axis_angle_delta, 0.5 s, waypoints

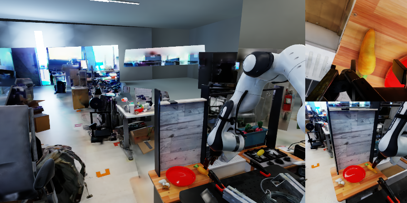R 554 -2 44, 28 13 -95, -42 91 0, 62. Camera -240 619 691, 92 -30 -24, -31 -95 0

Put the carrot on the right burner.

position: 0.6 -0.1 -5.8; rotation: -0.07 0.00 1.00 0.5; gripper: 6.2
